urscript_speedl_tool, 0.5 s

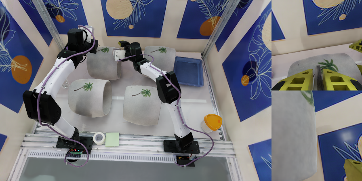R -105 720 757, -68 19 71, 17 -90 40, 64. L -232 595 679, 21 41 89, 97 0 -23, 10. Camera 930, 1 86 51, 100 -1 0

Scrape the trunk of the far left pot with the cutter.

speedl(in_tool([0.001, -0.001, 0.003, 0.00, 0.01, 0.00]), a=5) # right
rq_move(78) # right
speedl(in_tool([-0.001, 0.000, 0.000, 0.00, 0.00, 0.00]), a=5) # left
rq_move(255) # left
